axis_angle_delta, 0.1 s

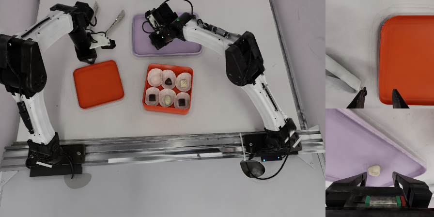R 466 3 42, 42 31 -85, -59 80 0, 51. L 377 280 62, 0 0 -100, -97 -23 0, 32. Camera -151 18 890, 34 -2 -94, -6 -100 0

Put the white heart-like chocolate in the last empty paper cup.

right position: 1.7 -0.2 1.5; rotation: 0.47 -0.77 -0.43 3.4; gripper: 5.2
left position: 0.0 0.0 0.0; gripper: 3.1
